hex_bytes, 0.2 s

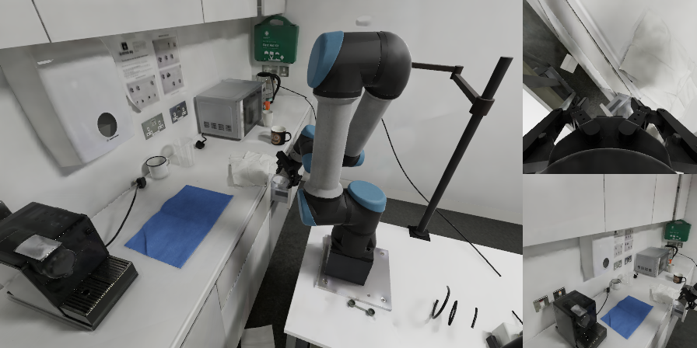R 100 679 918, -33 93 18, -50 -33 80, 85. Camera 707, 0 58 82, 100 0 0

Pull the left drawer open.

7F580683F76F8307A2787
